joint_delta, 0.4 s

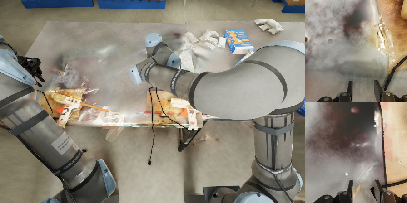R joints -56 -128 -84 -61 86 131, 645 -46 688, -1 -9 -100, -99 11 0, 35. L joints -50 -135 -71 -68 87 137, 656 663 693, -1 -9 -100, -99 12 0, 35. Camera 70 6 1423, 51 -2 -86, -3 -100 1

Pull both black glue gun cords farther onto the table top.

R501512503483500501505 L501511501488500501505
